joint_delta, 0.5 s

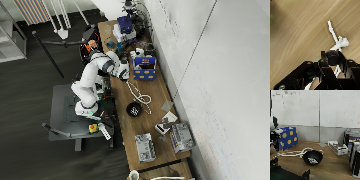R joints 42 33 0 -134 -12 166 93, 357 332 88, 1 -3 -100, 65 76 -2, 23. Camera 378 -762 1980, 3 46 -89, 100 -8 0

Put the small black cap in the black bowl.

R451437476406530548509477
